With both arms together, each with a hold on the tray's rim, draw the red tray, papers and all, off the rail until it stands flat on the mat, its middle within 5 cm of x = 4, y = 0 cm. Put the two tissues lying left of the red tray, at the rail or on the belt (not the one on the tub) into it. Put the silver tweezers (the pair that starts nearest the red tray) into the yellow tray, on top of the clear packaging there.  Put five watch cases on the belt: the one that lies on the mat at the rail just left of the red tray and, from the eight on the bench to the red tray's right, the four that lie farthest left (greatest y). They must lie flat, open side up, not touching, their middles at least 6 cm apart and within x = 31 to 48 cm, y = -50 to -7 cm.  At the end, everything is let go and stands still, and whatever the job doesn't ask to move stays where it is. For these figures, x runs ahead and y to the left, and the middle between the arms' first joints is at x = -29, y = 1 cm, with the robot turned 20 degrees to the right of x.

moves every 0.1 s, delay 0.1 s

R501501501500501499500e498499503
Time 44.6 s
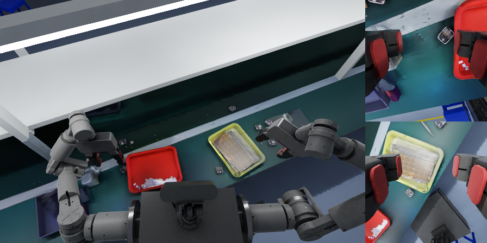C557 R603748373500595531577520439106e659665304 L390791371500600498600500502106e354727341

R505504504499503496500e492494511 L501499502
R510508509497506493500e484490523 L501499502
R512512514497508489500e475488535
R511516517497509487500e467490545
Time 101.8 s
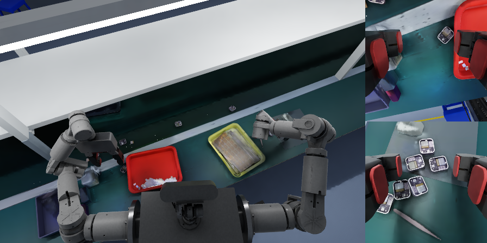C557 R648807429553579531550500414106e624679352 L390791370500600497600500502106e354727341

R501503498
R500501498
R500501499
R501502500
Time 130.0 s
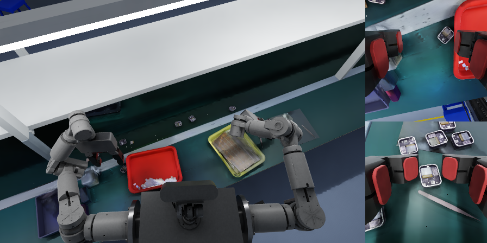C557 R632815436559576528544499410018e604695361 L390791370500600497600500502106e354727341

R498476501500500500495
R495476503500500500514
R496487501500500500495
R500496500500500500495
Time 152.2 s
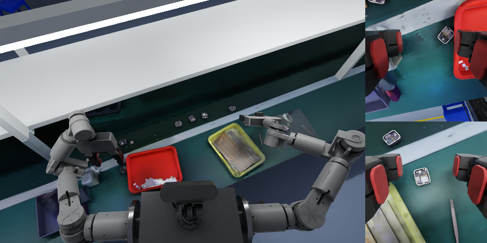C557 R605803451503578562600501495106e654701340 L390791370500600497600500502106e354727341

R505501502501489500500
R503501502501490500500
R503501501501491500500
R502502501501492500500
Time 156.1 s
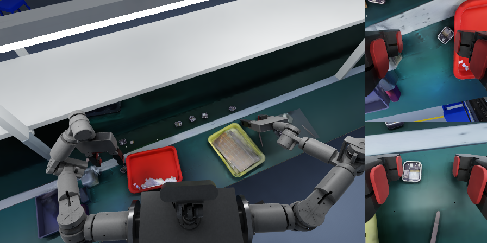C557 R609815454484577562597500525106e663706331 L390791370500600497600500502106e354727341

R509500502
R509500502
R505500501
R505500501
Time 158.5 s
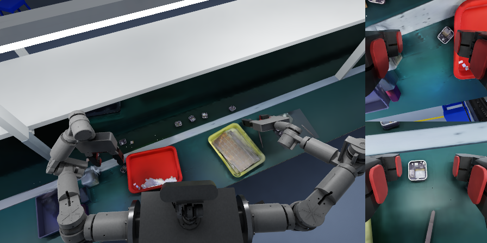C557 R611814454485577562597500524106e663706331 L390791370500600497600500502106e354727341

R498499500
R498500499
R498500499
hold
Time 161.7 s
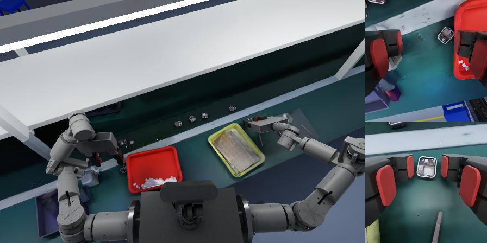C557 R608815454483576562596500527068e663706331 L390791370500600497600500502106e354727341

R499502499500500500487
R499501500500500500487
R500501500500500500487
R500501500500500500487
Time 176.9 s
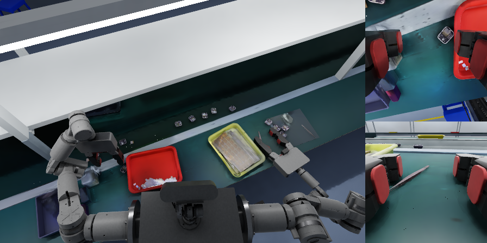C557 R625816425452513586587500549077e668751285 L390791370500600497600500502106e354727341

R500500500500500500460
R500500500500500500460
R500500500500500500496
R500500500500500500474
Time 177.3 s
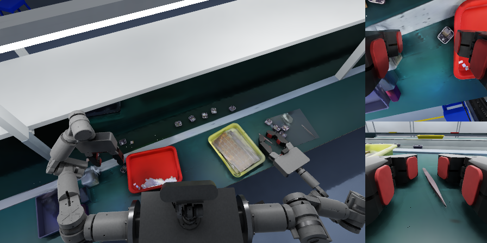C557 R625816425452513587587500549018e668751285 L390791370500600497600500502106e354727341

hold
hold
hold
hold
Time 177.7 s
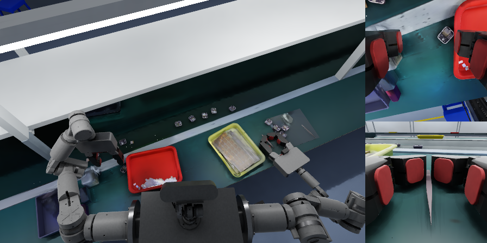C557 R625816425452513587587500549001e668751285 L390791370500600497600500502106e354727341

hold
hold
R500501500
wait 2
R500497500
R500494500
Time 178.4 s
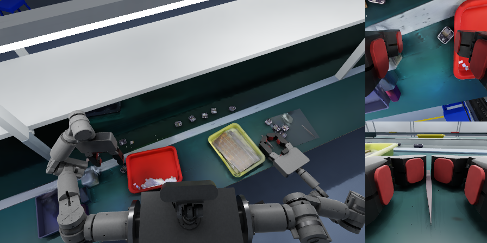C557 R625817424451514586587500549001e668751285 L390791370500600497600500502106e354727341

R501489500
R501482500
R501480500
R501481500
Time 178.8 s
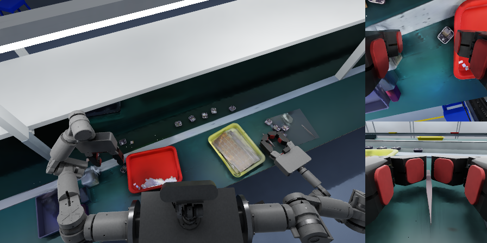C557 R625811424452513586587501549001e671744285 L390791370500600497600500502106e354727341

R501481500
R501480500
R501489500e505488500
R501498500e500501495
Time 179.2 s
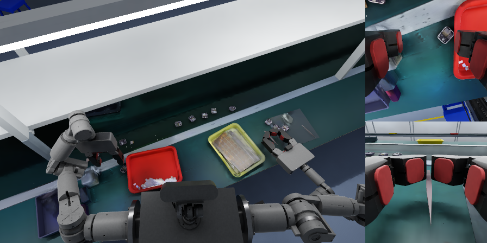C557 R625802425452513587587500549001e675734287 L390791370500600497600500502106e354727341

hold
hold
hold
hold
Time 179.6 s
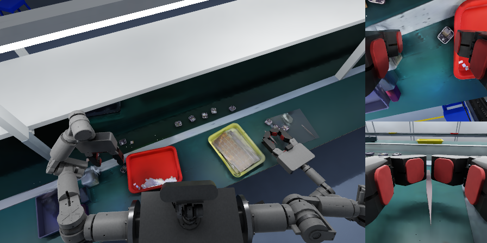C557 R626802424452514587587500549001e676734286 L390791370500600497600500502106e354727341

R493500499500499500499e499502500
R474500497501495499499e498503503
R452498494502490498499e497505507
R437497489502486498499e497505509
R432493488503485498499e497505511
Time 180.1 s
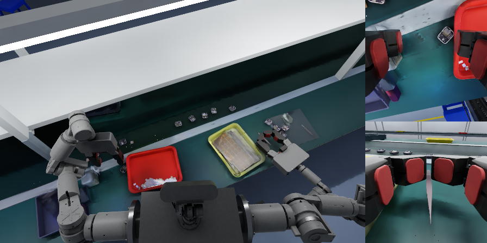C557 R612803421444514581582498557001e675736287 L390791370500600497600500502106e354727341

R439492488504487498499e497504511
R461496490502492498499e498502507
R485497497501497499499e500500502
R497500499
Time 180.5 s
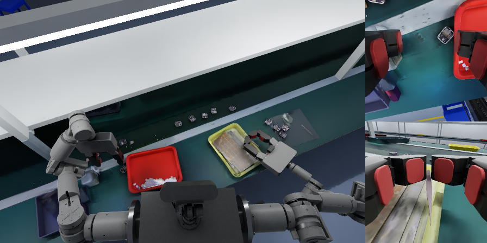C557 R590800416431512572572494569001e674737290 L390791370500600497600500502106e354727341

hold
hold
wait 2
R493503498499498500499e499501502
R474512493496495499499e499500506
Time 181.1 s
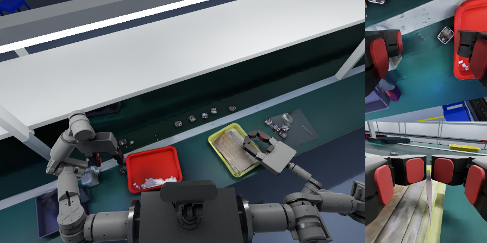C557 R589800416431512571571495570001e674737291 L390791370500600497600500502106e354727341

R455518487493493498499e499498510
R450520483492491497499e500496512
R454516482493491497499e500496512
R470510488496495497499e500497508
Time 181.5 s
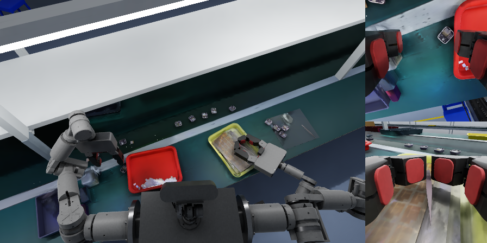C557 R572808409424521562563499577001e673736295 L390791370500600497600500502106e354727341

R488505494498498498499e500498502
R498500499
hold
hold
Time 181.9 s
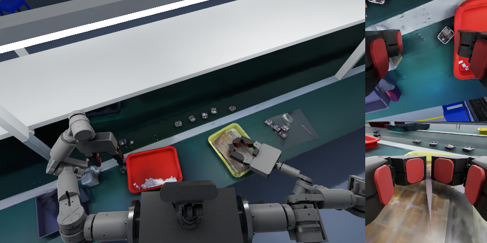C557 R566809406423524559560500580001e673736296 L390791370500600497600500502106e354727341

hold
R500500501500500501540
R500500501500500501540
R499499500500500500540
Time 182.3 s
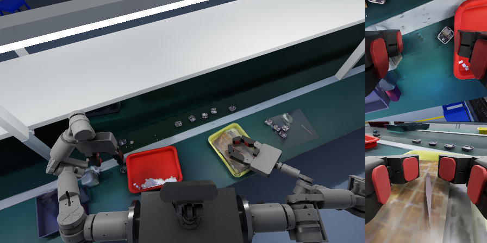C557 R567810406423525559561500579027e673736296 L390791370500600497600500502106e354727341

R500499500500500500540
R500497500500500501540
R500496500500500500530
R500488500500500500528
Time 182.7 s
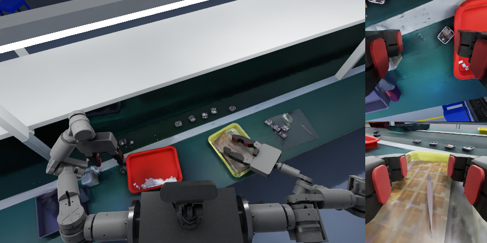C557 R567809406423524559561501580095e674735296 L390791370500600497600500502106e354727341

R500481501500500500506
R500479501
R501478500
R501479500
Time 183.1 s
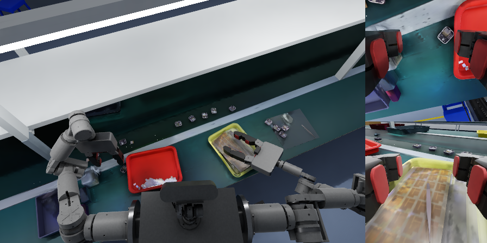C557 R567803406423524559561501580106e675730296 L390791370500600497600500502106e354727341

R501479501
R501480501
R500479500
R500487500
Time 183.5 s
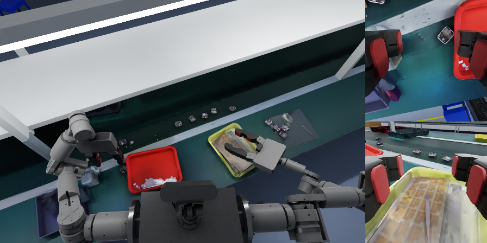C557 R567793406423525559561501580106e677722296 L390791370500600497600500502106e354727341

R500497500
hold
hold
hold
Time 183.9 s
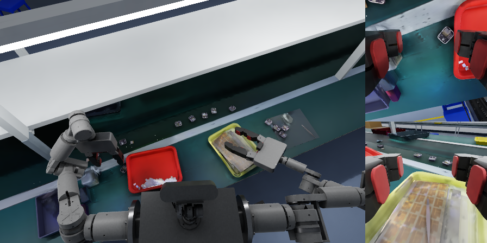C557 R567789407423524559560500580106e677719296 L390791370500600497600500502106e354727341

R501500504500501501500e500502500
R502500513498504503500e499507502
R503500524496507505500e498513504
R503500535494509508500e496520508
R500501542491510511500e493526513
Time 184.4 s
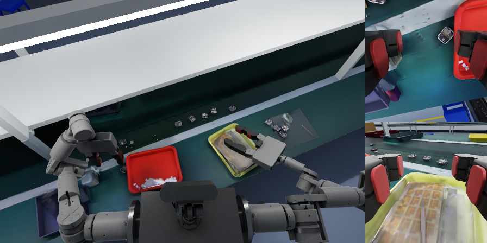C557 R568790414426523563566507575106e676724297 L390791370500600497600500502106e354727341

R493498549489511513500e490529519
R482500550487510515500e486531526
R470501547484508517500e482530534
R453499544482506518500e477526542
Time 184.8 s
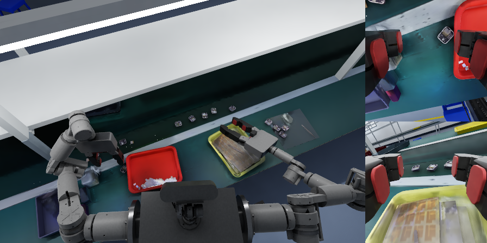C557 R562791433432522570572534560106e671735306 L390791370500600497600500502106e354727341

R438498537481503516500e472520549
R421494526479500515500e467512555
R408490514478496512500e462502559
R403491499478494508500e459490560
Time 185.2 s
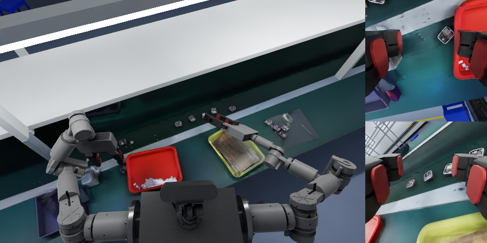C557 R535792447429529565564565541106e658742326 L390791370500600497600500502106e354727341

R400488483479492504500e455479558
R407487473481491499500e452469554
R418494461482491494500e451461548
R433498456484492490500e451455540
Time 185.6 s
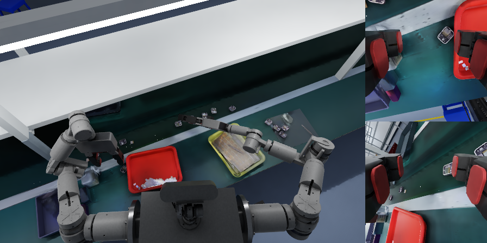C557 R494787437422544545559577526106e638733348 L390791370500600497600500502106e354727341

R447502452487493487500e450451531
R466504455490495485500e454450522
R481506461493497484500e457452514
R492507467495498484500e460456508
